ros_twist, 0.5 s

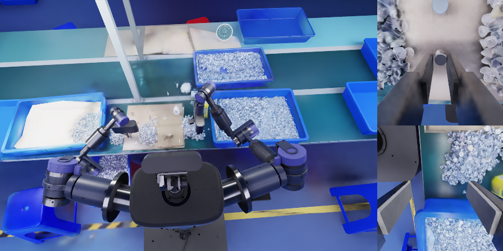R 396 -119 176, 0 1 -100, 100 1 0, 61. L 446 335 25, 0 0 -100, -1 -100 0, 14. Camera -189 -37 1286, 48 -2 -88, -6 -100 -1

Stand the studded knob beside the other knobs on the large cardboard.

right_twist: {linear: {x: -0.002, y: -0.001, z: -0.002}, angular: {x: 0.00, y: 0.00, z: 0.00}}
right_gripper: {position: 0.060}
left_twist: {linear: {x: 0.000, y: 0.001, z: -0.005}, angular: {x: 0.00, y: 0.00, z: 0.00}}
left_gripper: {position: 0.009}
